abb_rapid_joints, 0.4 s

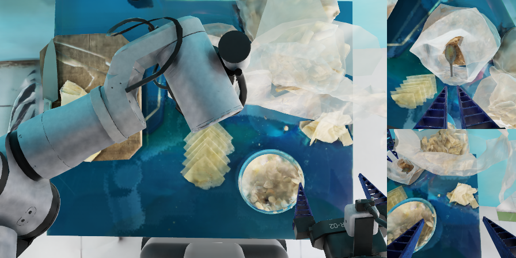R joints 47 -22 14 -143 -7 31 -87, 246 -215 93, 80 14 -58, 16 -99 -1, 103. L joints -72 24 -57 -76 62 86 -20, 409 -12 94, 10 -7 -99, 72 -69 12, 18. Camera 305 -2 870, 4 4 -100, 1 -100 -4
T_ROB_R: MoveAbsJ [46.8,-21.9,13.9,-143.0,-7.5,31.1,-87.0], vmax, fine, tool0;
T_ROB_R: g_MoveTo 103.4;
T_ROB_L: MoveAbsJ [-71.6,23.5,-57.2,-75.9,62.1,85.5,-19.7], vmax, fine, tool0;
T_ROB_L: g_MoveTo 18.3;

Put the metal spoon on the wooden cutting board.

T_ROB_L: MoveAbsJ [-71.2,23.5,-57.3,-75.0,61.9,84.5,-19.1], vmax, fine, tool0;
T_ROB_L: g_MoveTo 17.1;
